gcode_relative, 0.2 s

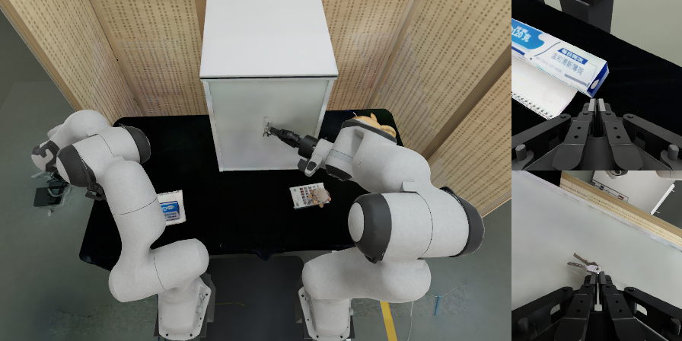R 469 -63 347, 50 87 0, -36 21 91, 2. L 330 575 71, -54 -46 -70, -65 76 0, 4. Camera -194 2 1182, 52 0 -86, 1 -100 1

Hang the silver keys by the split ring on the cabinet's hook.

T1 G91 G1 X3.8 Y0.4 Z-1.5 A-0.2 B0.0 C0.0 S20.2
T2 G91 G1 X0.0 Y0.0 Z0.0 A0.0 B0.0 C0.0 S3.6
